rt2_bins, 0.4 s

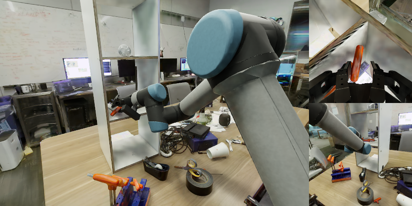R 811 134 356, 86 29 -41, 9 71 70, 38. Camera 90 410 613, 78 -56 -30, -59 -81 -1

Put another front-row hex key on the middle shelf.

0 112 123 129 128 128 128 142
